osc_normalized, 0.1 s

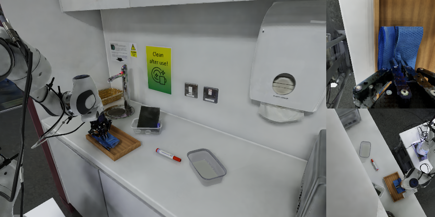R 446 259 46, 17 1 -99, 99 1 17, 8. Camera 63 -525 604, 65 63 -44, 69 -73 -2

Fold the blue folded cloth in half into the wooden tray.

[0.000, 0.000, 0.000, 0.000, 0.000, 0.000, 1.00]
